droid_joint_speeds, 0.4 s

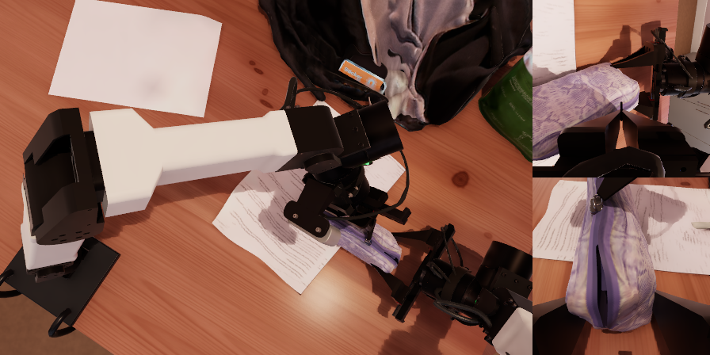R joints 3 106 45 -18 -54 100, 285 -143 30, 5 83 -56, 100 -6 0, 54. L joints -42 119 97 -45 33 134, 291 -87 120, -13 -62 -77, -7 -77 63, 3. Camera 144 7 752, 20 11 -97, 52 -85 1

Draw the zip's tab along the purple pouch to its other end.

[0.00, 0.00, 0.00, 0.00, 0.00, 0.00, 0.85, -0.34, 0.34, 0.66, -0.37, -0.65, 0.21, 1.00]
